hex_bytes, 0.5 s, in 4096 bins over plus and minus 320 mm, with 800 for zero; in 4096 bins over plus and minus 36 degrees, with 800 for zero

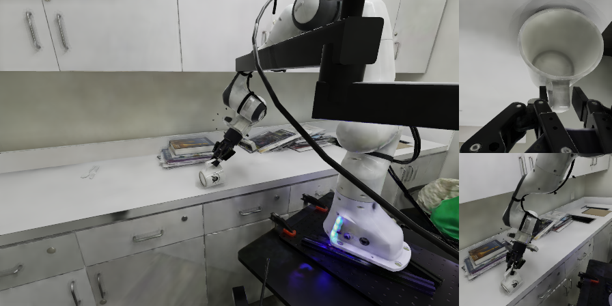R -67 360 867, -60 72 -36, 51 0 -86, 33. Camera 466, 0 34 94, 100 0 0

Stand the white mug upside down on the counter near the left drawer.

7DD7FF81A800E417F8A16
